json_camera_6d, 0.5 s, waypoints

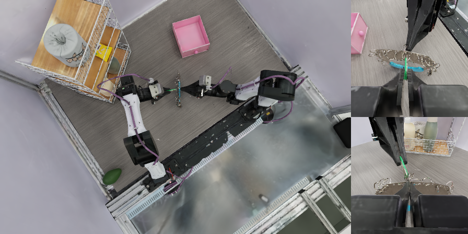R 36 -132 1064, -99 -11 -5, 10 -99 12, 3. L -35 -120 1047, 93 -25 27, 28 95 -10, 3. Camera 1181, 0 -11 -99
{"right": {"position": [0.036, -0.132, 1.064], "rotation": [0.067, -0.115, -0.991, 0.104, -0.987, 0.121], "gripper": 0.003}, "left": {"position": [-0.035, -0.120, 1.047], "rotation": [0.231, -0.168, -0.959, 0.282, 0.954, -0.099], "gripper": 0.003}}

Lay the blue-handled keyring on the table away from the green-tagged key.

{"right": {"position": [0.035, -0.134, 1.053], "rotation": [0.110, -0.111, -0.988, 0.104, -0.987, 0.122], "gripper": 0.000}, "left": {"position": [-0.026, -0.115, 1.043], "rotation": [0.222, -0.183, -0.958, 0.274, 0.954, -0.119], "gripper": 0.000}}
